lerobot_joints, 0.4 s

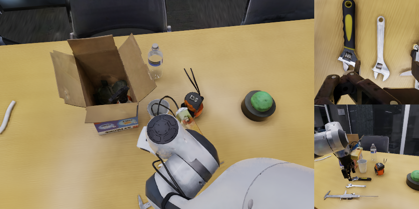R joints 13 10 8 -142 -24 151 -70, 450 159 93, 7 -15 -99, -93 -37 -1, 82. Camera 259 229 866, 46 -3 -89, -7 -100 0
{"j1.pos": 12.6, "j2.pos": 10.2, "j3.pos": 8.4, "j4.pos": -141.6, "j5.pos": -23.6, "j6.pos": 150.6, "j7.pos": -70.4, "grip.pos": 93}

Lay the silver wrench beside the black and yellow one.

{"j1.pos": 12.1, "j2.pos": 2.2, "j3.pos": 9.5, "j4.pos": -144.1, "j5.pos": -19.2, "j6.pos": 144.9, "j7.pos": -75.6, "grip.pos": 100}
